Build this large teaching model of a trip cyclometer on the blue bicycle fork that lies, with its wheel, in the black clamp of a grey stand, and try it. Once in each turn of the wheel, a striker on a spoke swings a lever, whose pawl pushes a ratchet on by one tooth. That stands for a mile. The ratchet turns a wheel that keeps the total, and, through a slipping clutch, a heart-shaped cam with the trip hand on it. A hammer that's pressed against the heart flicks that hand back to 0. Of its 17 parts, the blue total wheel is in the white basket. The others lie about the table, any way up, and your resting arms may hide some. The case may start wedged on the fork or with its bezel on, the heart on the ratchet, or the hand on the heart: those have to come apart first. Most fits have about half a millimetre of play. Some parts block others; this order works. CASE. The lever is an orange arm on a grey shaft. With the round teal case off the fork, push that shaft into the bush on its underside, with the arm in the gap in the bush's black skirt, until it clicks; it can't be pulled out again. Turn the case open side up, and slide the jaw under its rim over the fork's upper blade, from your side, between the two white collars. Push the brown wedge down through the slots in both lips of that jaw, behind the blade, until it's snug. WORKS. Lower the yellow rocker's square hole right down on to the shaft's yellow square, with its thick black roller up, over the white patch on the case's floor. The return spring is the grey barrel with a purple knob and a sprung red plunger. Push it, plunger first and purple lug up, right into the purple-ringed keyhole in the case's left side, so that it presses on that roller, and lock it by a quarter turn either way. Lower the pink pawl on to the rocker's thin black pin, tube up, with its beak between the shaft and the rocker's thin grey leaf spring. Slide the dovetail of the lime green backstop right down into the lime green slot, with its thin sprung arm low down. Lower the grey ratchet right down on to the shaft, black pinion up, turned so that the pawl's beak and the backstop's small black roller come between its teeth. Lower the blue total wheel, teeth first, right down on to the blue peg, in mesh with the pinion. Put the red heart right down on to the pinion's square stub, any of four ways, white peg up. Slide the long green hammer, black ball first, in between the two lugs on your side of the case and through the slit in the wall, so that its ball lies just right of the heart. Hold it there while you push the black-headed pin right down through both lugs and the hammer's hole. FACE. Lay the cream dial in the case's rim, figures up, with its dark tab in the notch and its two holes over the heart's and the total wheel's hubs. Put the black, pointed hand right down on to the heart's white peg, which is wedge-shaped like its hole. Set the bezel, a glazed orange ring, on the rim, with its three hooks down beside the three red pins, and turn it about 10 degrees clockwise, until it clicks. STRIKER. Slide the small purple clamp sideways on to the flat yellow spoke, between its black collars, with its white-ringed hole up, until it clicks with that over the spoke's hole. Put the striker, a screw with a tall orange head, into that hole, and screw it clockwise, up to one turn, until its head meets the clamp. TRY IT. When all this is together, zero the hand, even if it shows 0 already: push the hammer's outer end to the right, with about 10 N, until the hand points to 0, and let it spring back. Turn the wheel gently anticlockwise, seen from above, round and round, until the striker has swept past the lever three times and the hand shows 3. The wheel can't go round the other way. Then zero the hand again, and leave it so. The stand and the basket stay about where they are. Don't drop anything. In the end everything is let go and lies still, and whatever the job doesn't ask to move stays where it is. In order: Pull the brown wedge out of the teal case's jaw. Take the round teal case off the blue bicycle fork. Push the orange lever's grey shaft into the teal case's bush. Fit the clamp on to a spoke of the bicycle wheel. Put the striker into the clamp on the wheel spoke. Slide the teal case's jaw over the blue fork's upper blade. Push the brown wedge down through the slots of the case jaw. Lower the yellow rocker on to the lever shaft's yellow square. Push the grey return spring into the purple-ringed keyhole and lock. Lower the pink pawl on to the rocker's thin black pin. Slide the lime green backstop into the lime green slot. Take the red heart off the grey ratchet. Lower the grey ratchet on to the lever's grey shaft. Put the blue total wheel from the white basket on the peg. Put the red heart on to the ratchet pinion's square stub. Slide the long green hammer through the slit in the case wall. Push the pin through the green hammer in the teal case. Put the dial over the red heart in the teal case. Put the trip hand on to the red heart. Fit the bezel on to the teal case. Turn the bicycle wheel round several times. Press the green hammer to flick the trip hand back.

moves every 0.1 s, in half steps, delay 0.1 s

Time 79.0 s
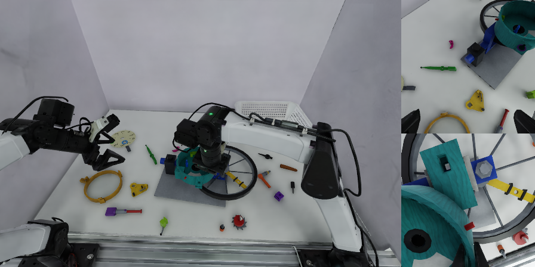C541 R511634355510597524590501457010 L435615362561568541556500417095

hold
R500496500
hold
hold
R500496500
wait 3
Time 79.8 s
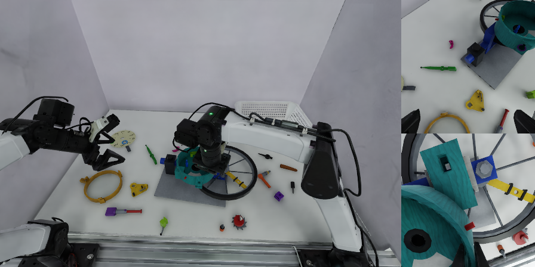C541 R511634355510597523590501457010 L435615362561568541556500417095

hold
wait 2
R501492503
R500486504504500501500
R500482506506500502500
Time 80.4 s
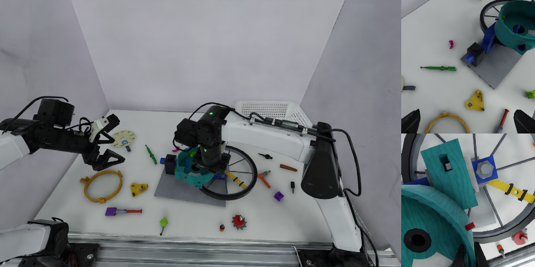C541 R511634355510597523590501457010 L435615362561568541556500417095

R499478508509502504500
R498472510509502504500
R498468512511502506500
R497468507509502505500
R496470499507502505500
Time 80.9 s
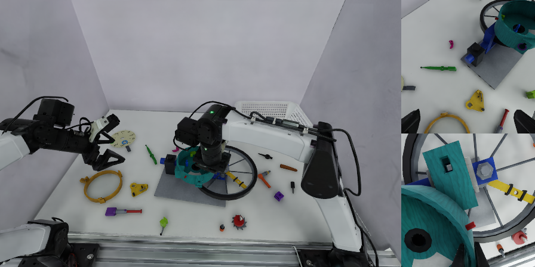C541 R511633355510597523591501458010 L435615362561568541556500417095

R497470492506502507500
R494470487504500506500
R494470481502500507500
R495470479500500506500
R495474474498500506500
R495478468498500506500
R494480464496500505500
R496484460494500504500
R494480459496500505500
R495478457498500506500
R493474457498500506500
R493472457500500506500
R494474455500502506500
R494478455
R494480453500502504500
R494484453
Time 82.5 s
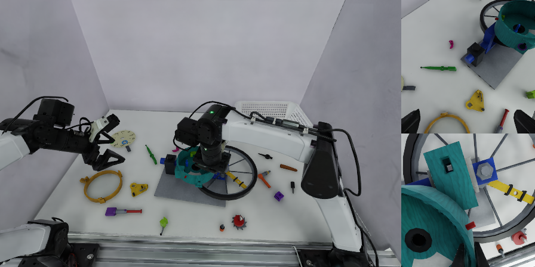C541 R511633355510597523591501458010 L435615362561568541556500417095

R494484453
R494482453498502506500
R494482453498502506500
R494482453498502506500
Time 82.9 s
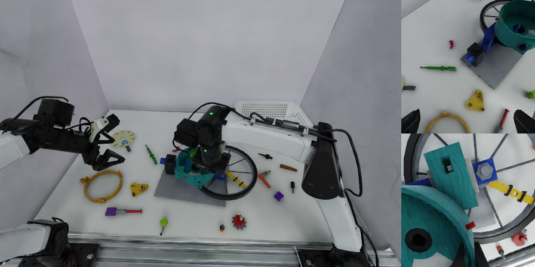C541 R511633355510596525591501458010 L435615362561568541556500417095

R494482453498502506500
R494482453496502505500
R494482455496502505500
R495482457493500506500
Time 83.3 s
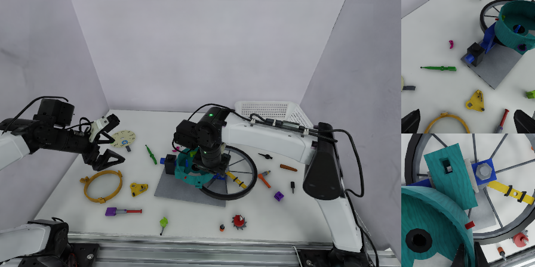C541 R511633355511596527590502457010 L435615362561568541556500417095

R495482456493500506500
R495484457492500505500
R495484457492498505500
R495486457490498505500
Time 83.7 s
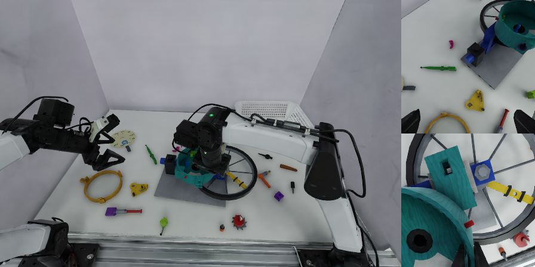C541 R512633355511595528590503456010 L435615362561568541556500417095

R495486457490498505500
R495486457490498505500
R495486457490498505500
R495486457490498505500
R495486457490498505500
R500500500500500500500
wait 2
R498500495
R494496500500504504500
R489494502502508507500
R485490505503512510500
R479486509504514512500
R478486500502516511500
R479488494498516510500
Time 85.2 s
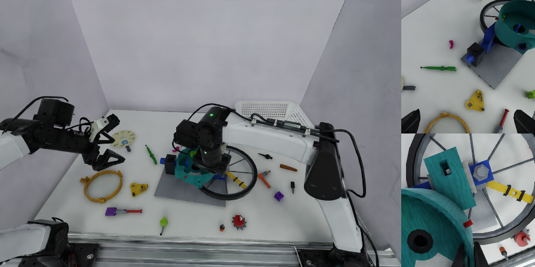C541 R512632355511595528589504454010 L435615362561568541556500417095

R479490494498514510500
R478500490495514509500
R486518497494518504500
R487520500494518504500
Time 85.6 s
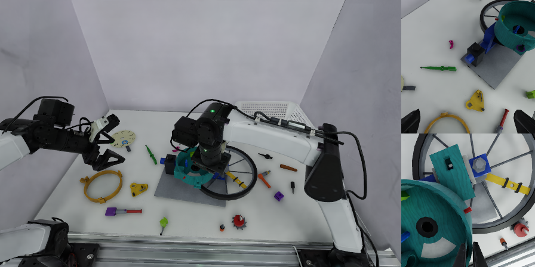C541 R510628352508596527588506452008 L435615362561568541556500417095

R500500500500500500500
R500500500500500500500
R500502506
R500508511
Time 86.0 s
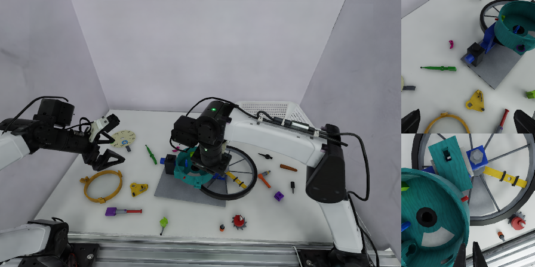C541 R510625349507596525588506453008 L435615362561568541556500417095

R496516516500506500500
R495522519502508501500
R495522519502508501500
R494522521502508501500
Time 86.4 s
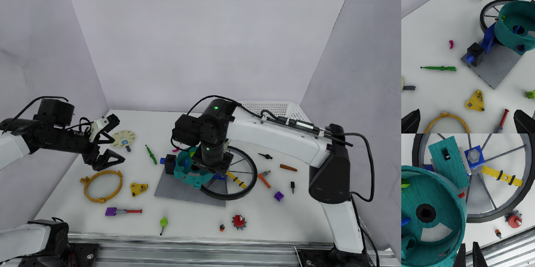C541 R510624348507597525589506454008 L435615362561568541556500417095

R494522521502508501500
R491504524501494503514
R489488528503482503500
R493480536503468503512
R489474541504456506500
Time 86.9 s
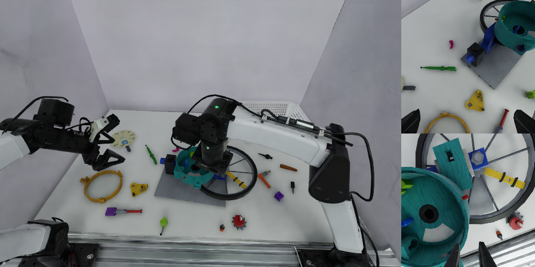C541 R510624350505596526590506457021 L435615362561568541556500417095

R490470543508450507507
R489464541510446508505
R492460540512444509500
R492464538513442505500
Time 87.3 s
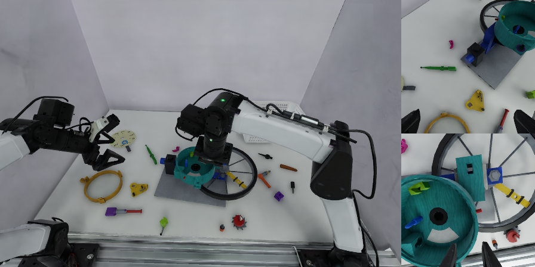C541 R509621354499596528597508477028 L435615362561568541556500417095

R494478538512440502500
R493488540513440500500
R492498540511440498500
R489498541511442498500
